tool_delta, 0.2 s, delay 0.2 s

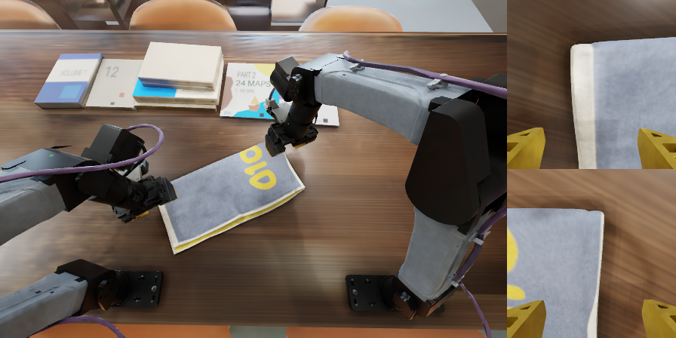R 87 514 292, -13 99 -5, 89 14 43, 61. L -237 509 135, 13 99 8, 89 -15 42, 61. Camera 554, 0 91 41, 100 0 0

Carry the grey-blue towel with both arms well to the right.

R495498503502497501499 L497498501501498499499
